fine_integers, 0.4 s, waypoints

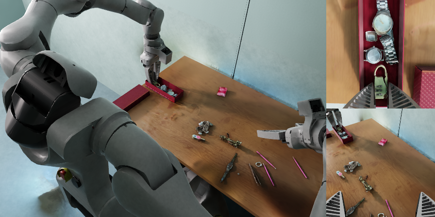R 494 -307 232, 41 58 -70, 82 -58 0, 119. L 579 311 28, 0 0 -100, -100 -3 0, 20. Camera -224 -457 983, 52 46 -72, 66 -75 0
49449,-30697,23198,-23206,-11962,-9648,11872,57856,31138,2781,-22526,21862,64,2040

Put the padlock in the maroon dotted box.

49450,-30695,23203,-23198,-11965,-9641,11992,57905,31159,2724,-22553,21904,-23,3540
